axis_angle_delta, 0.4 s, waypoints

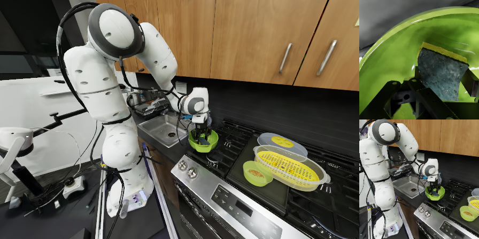R 428 34 269, 1 -10 -100, 99 -11 2, 59. Camera 40 -426 753, 40 79 -47, 88 -47 -4

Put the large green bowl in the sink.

position: 0.0 0.5 5.6; rotation: 0.06 0.23 -0.97 0.5; gripper: 6.6
